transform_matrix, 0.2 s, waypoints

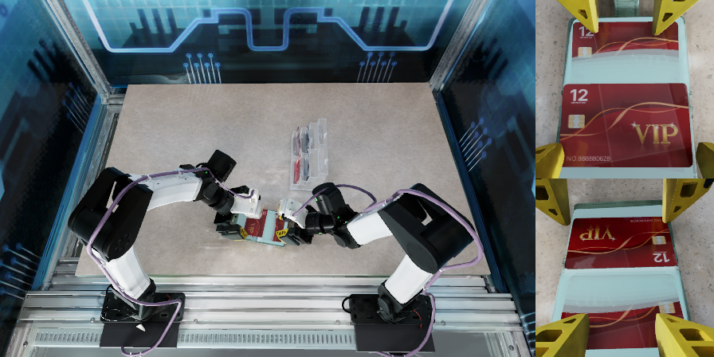R 216 -39 26, 18 80 -58, 98 -21 2, 41. L 232 57 32, -9 -56 -82, -98 18 -1, 84. Camera -169 -12 933, 51 1 -86, 1 -100 -1
right matrix: 0.110 0.977 0.181 0.216 0.566 -0.211 0.797 -0.039 0.817 0.015 -0.576 0.026; gripper: 0.041
left matrix: -0.151 -0.984 -0.095 0.232 -0.809 0.178 -0.561 0.057 0.569 -0.008 -0.823 0.032; gripper: 0.084

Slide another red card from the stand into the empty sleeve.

right matrix: 0.117 0.977 0.178 0.215 0.578 -0.213 0.788 -0.040 0.808 0.011 -0.589 0.025; gripper: 0.042
left matrix: -0.150 -0.984 -0.098 0.232 -0.808 0.179 -0.561 0.056 0.569 -0.005 -0.822 0.031; gripper: 0.078
